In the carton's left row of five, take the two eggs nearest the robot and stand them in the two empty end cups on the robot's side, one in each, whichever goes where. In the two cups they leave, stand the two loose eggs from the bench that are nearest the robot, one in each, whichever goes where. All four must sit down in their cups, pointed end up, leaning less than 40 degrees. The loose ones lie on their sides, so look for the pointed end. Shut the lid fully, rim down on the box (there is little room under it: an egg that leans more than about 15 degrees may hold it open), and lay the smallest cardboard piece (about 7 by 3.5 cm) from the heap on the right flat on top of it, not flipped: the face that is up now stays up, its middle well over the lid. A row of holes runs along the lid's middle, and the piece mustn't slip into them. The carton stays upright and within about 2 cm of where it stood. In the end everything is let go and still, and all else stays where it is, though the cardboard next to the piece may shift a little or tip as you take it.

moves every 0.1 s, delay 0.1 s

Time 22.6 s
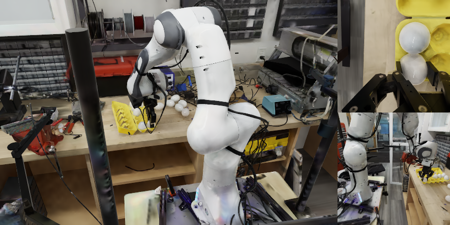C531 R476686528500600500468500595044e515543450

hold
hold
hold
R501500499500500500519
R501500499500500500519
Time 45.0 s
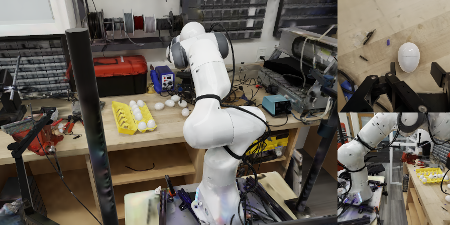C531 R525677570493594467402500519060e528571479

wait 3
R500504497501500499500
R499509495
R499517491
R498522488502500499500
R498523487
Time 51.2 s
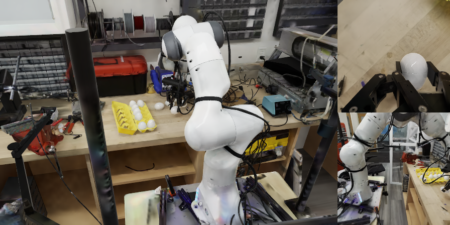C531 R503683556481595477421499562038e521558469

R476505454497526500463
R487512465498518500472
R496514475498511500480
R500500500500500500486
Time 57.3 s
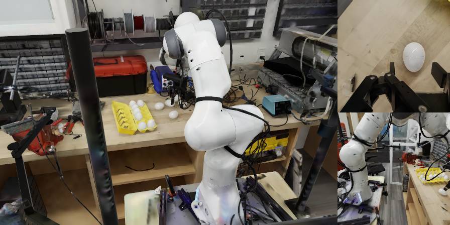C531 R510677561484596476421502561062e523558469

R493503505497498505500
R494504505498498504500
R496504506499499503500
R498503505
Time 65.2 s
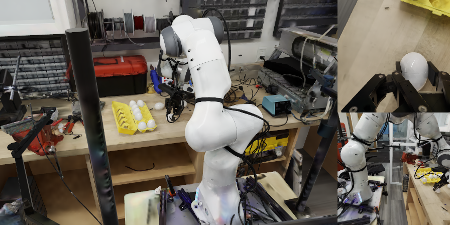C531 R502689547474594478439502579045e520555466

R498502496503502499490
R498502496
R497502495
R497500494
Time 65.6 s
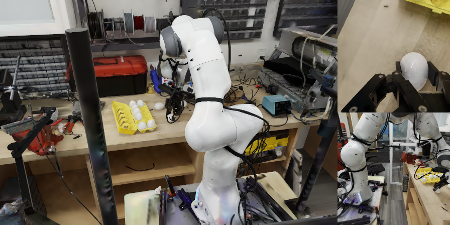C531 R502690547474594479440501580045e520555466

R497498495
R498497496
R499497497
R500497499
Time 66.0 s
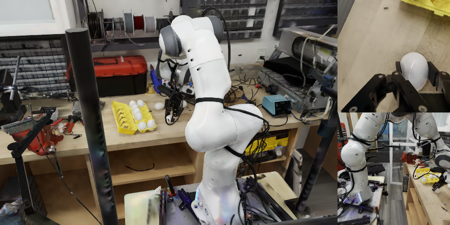C531 R501690546475595480440501580045e520554465

R501497500
R501498501
hold
hold
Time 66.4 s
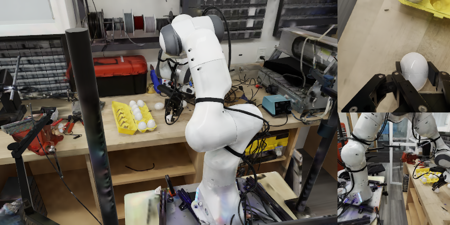C531 R501689546474595481441500580045e520553464

hold
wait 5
R501501501499499500520
R500501501499499500520
R500501501499499500520
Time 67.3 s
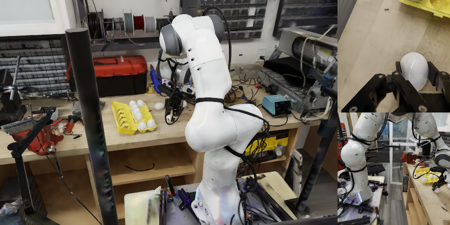C531 R501689546474595481441500581051e520553464

R500501500499499500514
R500501500499499500505
hold
hold
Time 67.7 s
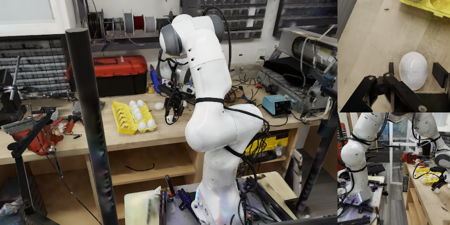C531 R501689546474595481441500581065e520553464

hold
R500501502
R500501502
R501502502
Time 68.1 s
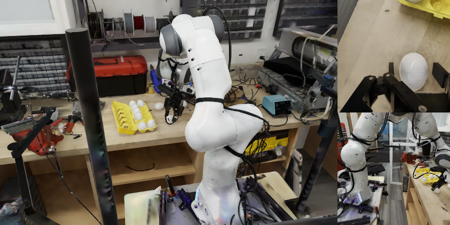C531 R501689546474594480441501580065e520553464

R501502501
R501495500
R501488500
R503476501498500504500
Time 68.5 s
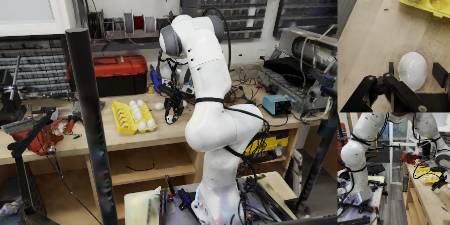C531 R501689546474594480440501580065e521554465

R506466502495500507500
R514472507487500518500
R520481512481499527500
R521495518478500533500
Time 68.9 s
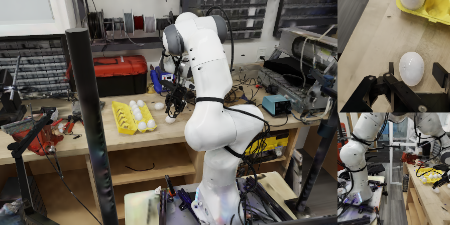C531 R504681546463587468439504579065e526557469

R520508524478500535500
R512516525481500531500
R504518525484500527500
R496515522489499520500
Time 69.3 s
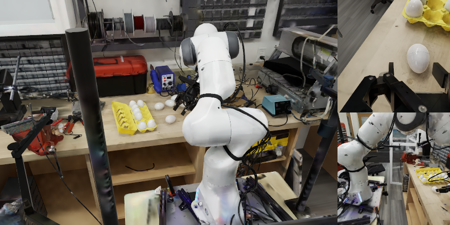C531 R513681549439562451440503580065e540573481

R492510520493499514500
R489504516497499508500
R488500514499500504500
R488497511
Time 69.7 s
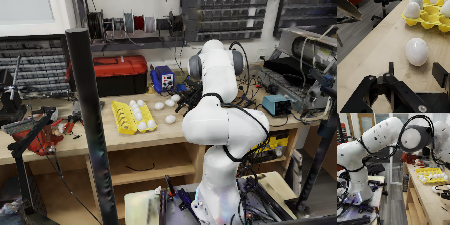C531 R514685551434552446437501578065e547588487

R489495510
R490496508
R491497506499503501500
R492499504
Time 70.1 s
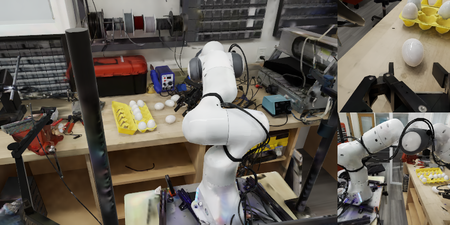C531 R512684553433551446437500578065e547590487

R495500502
R497501501
hold
hold
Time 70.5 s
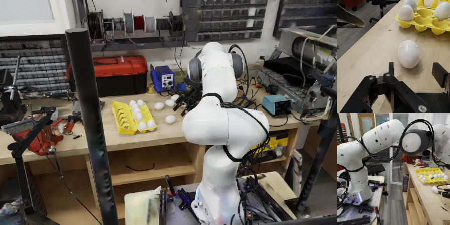C531 R511684554432550447439501579065e546591487

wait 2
R496503497
R493505494499500500500
R487509489
R484512486499500501500
R484513486
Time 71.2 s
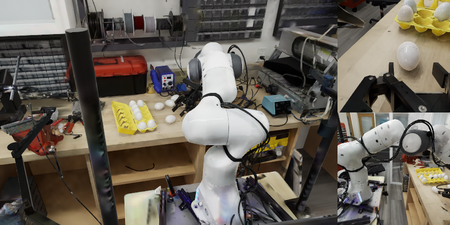C531 R508685552432549445438501579065e546591488

R486513487
R489511489
R491509490
R493507491
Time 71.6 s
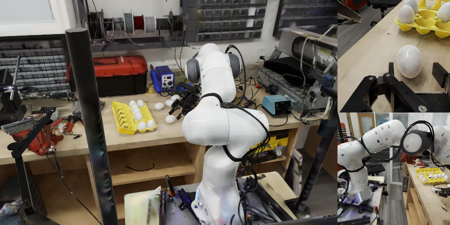C531 R504688550432548445438503579065e544591488

R494505491
R494504491
R494504491503500500500
R495503491503500500500
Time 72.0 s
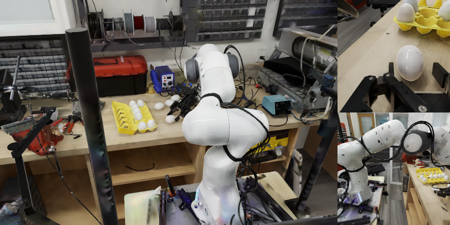C531 R502690548432547445438503579065e543591488

R497501492503500500500
R499500493503500500500
R500499494504500500500
R500498495504500500500
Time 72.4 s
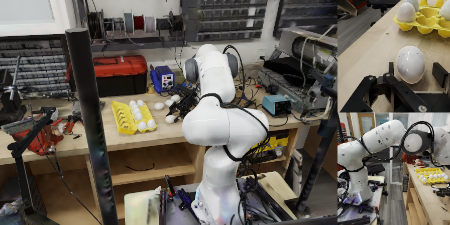C531 R502691548432547444438503579065e542591487

R500498495504500500500
R500498495503500500500
R500498493
R500501491
R501504489
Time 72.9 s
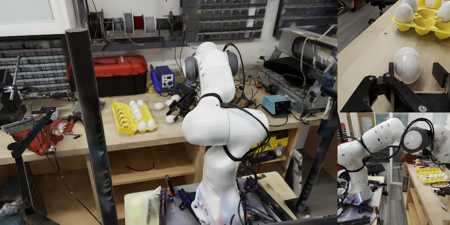C531 R501689549432550446438500579065e542589487

R502506490
R502506493
R502504497
hold
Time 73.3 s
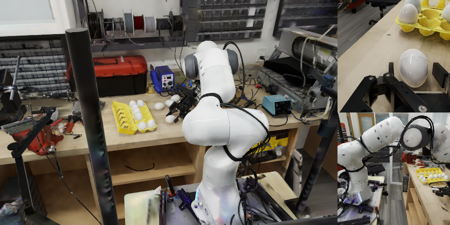C531 R501690546431549446439501579065e541587487

R501499502
R501499503
R501499503
R501500502
R501500502
R501501502
R501501502
R501501502
hold
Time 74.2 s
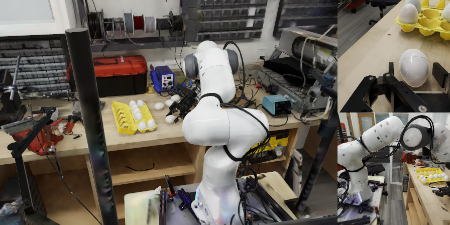C531 R501690546431549446439501579065e541587487

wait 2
R500502499
R500502499
R500502499500500500460
R500501499500500500460
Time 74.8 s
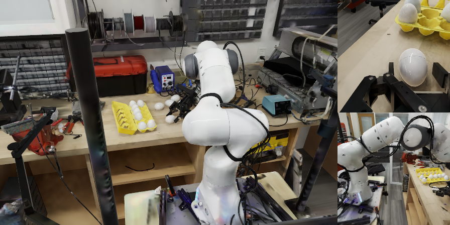C531 R501690547431549446439501579063e542587487

R500501500500500500460
R500500500500500500460
R500500500500500500460
R500500500500500500460
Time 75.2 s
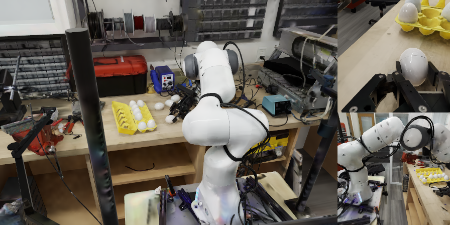C531 R502690546431549446439501579044e542587487

R500500500500500500460
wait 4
R500493500
R500485500
R500467500
R499449498
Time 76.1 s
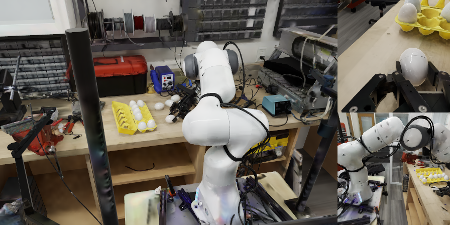C531 R501689547431549446438500579044e541585486

R493439496511497492490
R487437492522494485490
R480450485532489477490
R475463477538485473490
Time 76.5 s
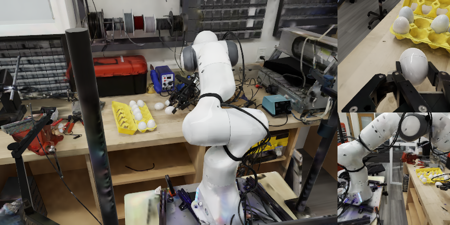C531 R499675552440565453435495576044e536572479

R474477469539481473490
R476487464539478474490
R479493462537472479490
R480495463536467483490
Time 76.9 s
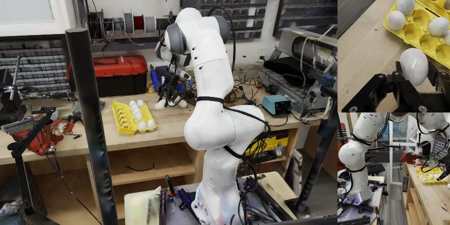C531 R487669550471593476419489557044e523551462

R480495466533462487490
R479493469530458490490
R477492471529456492490
R474491473529455493490
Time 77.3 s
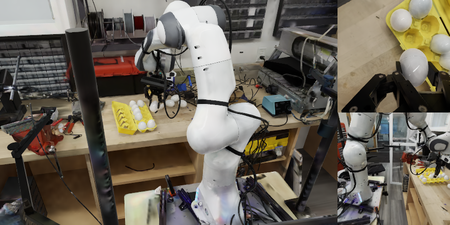C531 R478669546488599501402488518044e518542450

R471490473532457496490
R468490472535459499490
R470495471536463501490
R473500471537467502490
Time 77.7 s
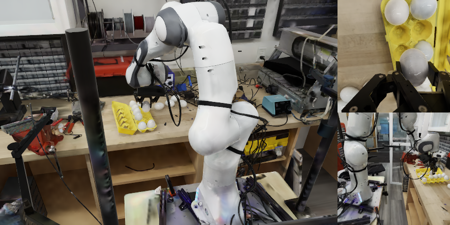C531 R466668544485594531403492476044e516539444

R482512474528476502490
R489524478520482501490
R496525485511489499490
R499522492507493499490
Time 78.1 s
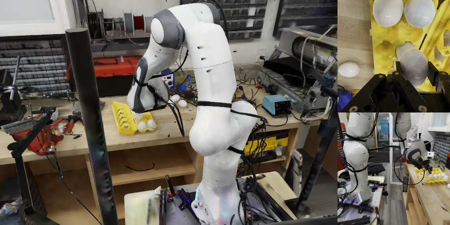C531 R461673538475584548410498457044e513541444

R500512495504495499490
R499503495503495499490
R498498496503495500490
R497495496503495500490
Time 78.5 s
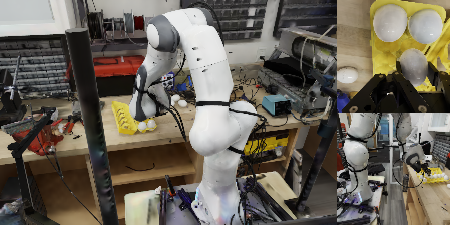C531 R461677538475583550410499457044e510544447

R497496496502496500490
R498497495502496500490
R499497495501497500490
R502498496
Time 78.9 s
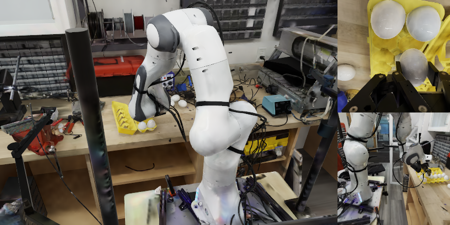C531 R460676538474582550411500454044e510544447

R504499496
R504499497
R502498497
R500498497
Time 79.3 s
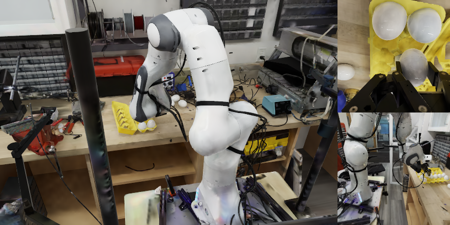C531 R461677537474582550412500453044e510544448

R500497498
R500497499
R500497499
hold
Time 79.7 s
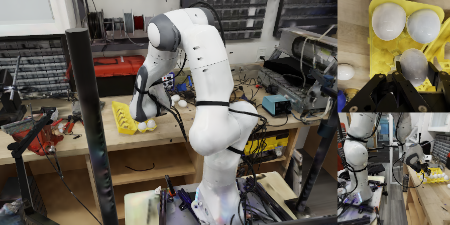C531 R461676537473582550412500453044e511544447

hold
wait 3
R500507499501500500490
R499513499
R499517499502500500490
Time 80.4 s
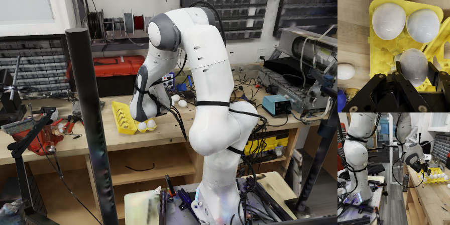C531 R461676536474582550412500453044e511544447

R498520501
R497520503
R496519504
R496515505
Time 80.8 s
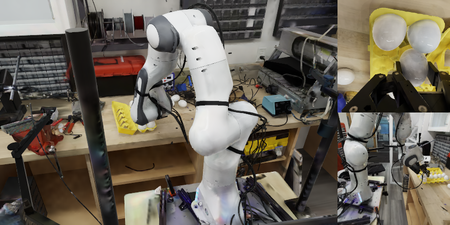C531 R462680535474582550412501453044e509545449

R495514506
R494514507
R494516507
R494514507
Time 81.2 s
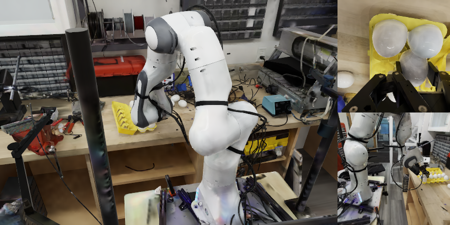C531 R462682535474582551412501453044e508547450

R494513507
R495511507
R495509507
R495508507
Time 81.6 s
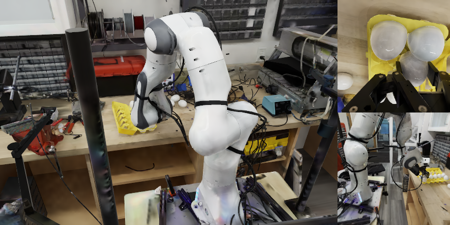C531 R462683535474582550412501452044e507548451

R496508507
R496507507
R496505506
R497502504
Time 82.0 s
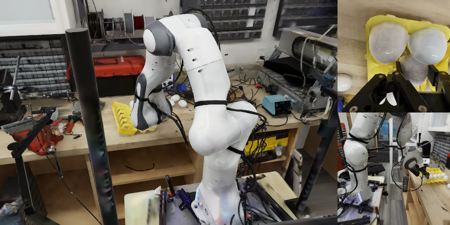C531 R461685536473582551412501452044e506549452

R498500502
hold
hold
hold
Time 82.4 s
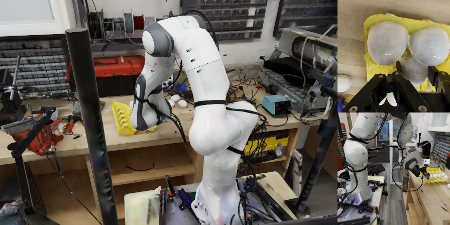C531 R460686537473581552412501453044e506550453

hold
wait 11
R500498499501500500516
R500498499501500500516
R501499499501500499516
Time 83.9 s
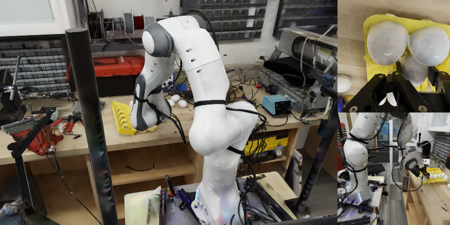C531 R460685537473581552411500454050e506550453

R502500499500499499510
R503500500
R504500500
R504500500
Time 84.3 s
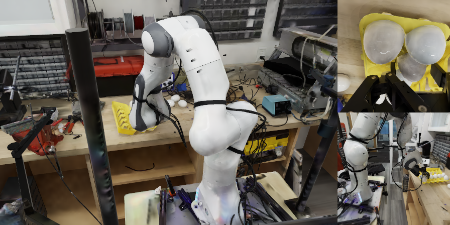C531 R459685536473581552411500453060e505550452

R504501500
R503501500
R502501499
R501501498
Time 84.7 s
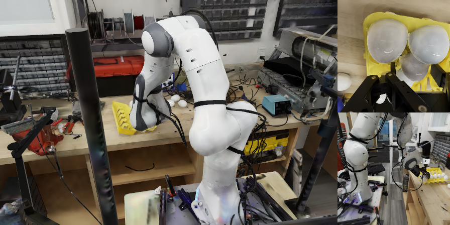C531 R460685537473581552412501453060e505550452

hold
R501494499
R500487499
R500473499
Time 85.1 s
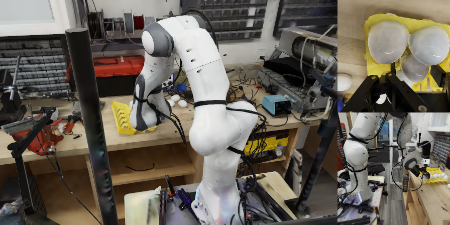C531 R460684537473581553412501453060e506549451

R500461499
R497455498492501496521
R493452496484501493521
R487457496476502490519
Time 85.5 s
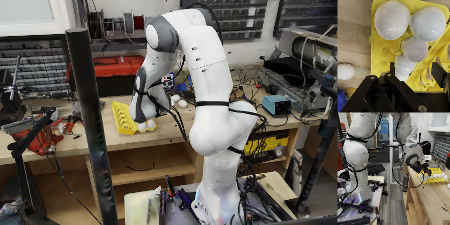C531 R461675537477585547412502453071e511542445

R481461498472503489510
R475471503472505485500
R471482507472507482500
R462490513479510476500
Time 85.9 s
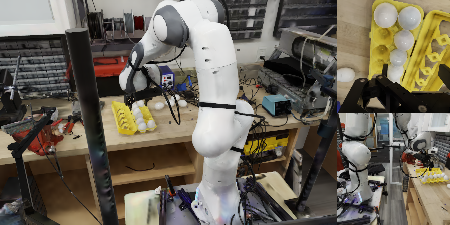C531 R458662533491598518411500454081e513538438

R455496519486512470500
R448502525499514464500
R443505528509514459500
R445511528515511460500
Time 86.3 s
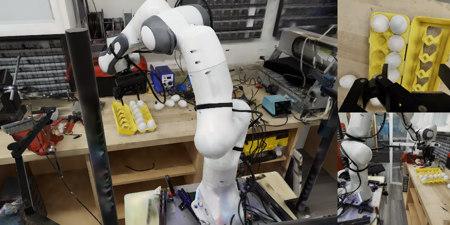C531 R448656534523597506410523463081e501547441

R448515526518508462500
R457525524515505472500
R465533521512504481500
R474533518509502489500
